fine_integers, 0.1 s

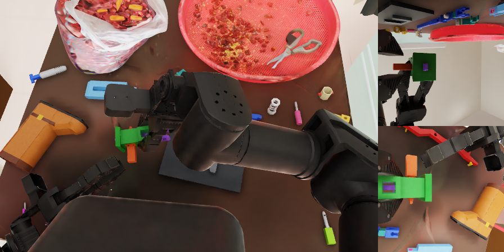R 371 86 157, 2 40 -92, 98 19 10, 34. L 301 143 137, 64 -75 15, -12 10 99, 32. Camera 73 -45 819, 45 4 -89, 9 -100 0
37094,8567,15738,-17935,-22268,-4842,3391,30059,14267,13666,13664,4824,6033,3179

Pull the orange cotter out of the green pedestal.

37076,8578,15774,-17915,-22268,-4866,2181,30979,13212,14147,13590,4791,6045,3081
